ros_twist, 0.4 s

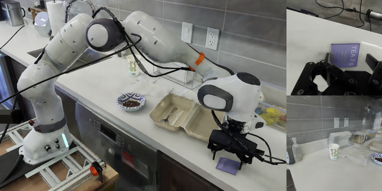R 337 -638 15, -1 1 -100, -24 97 1, 89. Camera -344 -898 688, 61 61 -50, 71 -71 0

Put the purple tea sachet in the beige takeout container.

twist: {linear: {x: 0.004, y: -0.004, z: -0.006}, angular: {x: 0.00, y: 0.00, z: 0.01}}
gripper: {position: 0.088}
